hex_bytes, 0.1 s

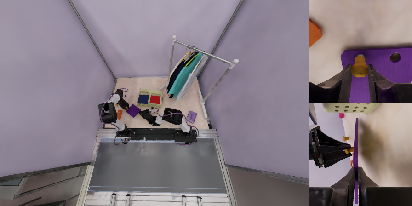R -189 907 378, -57 30 76, 23 95 -20, 6. L -342 920 431, -6 100 7, 69 -1 72, 25. Camera 962, -3 88 47, 100 3 0

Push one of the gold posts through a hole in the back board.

800800800800800800FFF7F47FE810800800800EA4
